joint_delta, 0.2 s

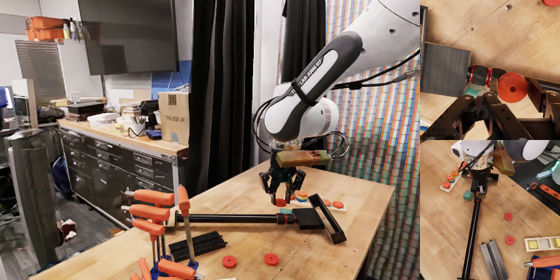R joints -14 2 -5 -137 2 140 15, 476 -160 109, 0 1 -100, 57 82 1, 36. Camera 153 463 475, 68 -69 -25, -72 -70 -2

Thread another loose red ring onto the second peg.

R472497479522498471333464
